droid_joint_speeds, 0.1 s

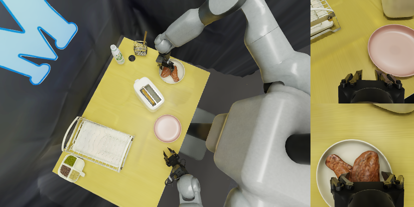R joints 41 57 -130 75 56 -9 -47, 447 -318 33, -19 3 -98, 98 1 -19, 85. L joints 86 -1 10 -136 -64 13 -34, 217 233 81, 46 -22 -86, -46 -89 -1, 35. Camera 364 87 953, 6 -14 -99, -91 -41 0

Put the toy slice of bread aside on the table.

[0.21, -0.04, -0.03, 0.15, -0.01, -0.05, -0.08, 0.04, 0.00, 0.00, 0.00, 0.00, 0.00, 0.00, 0.00, 0.60]
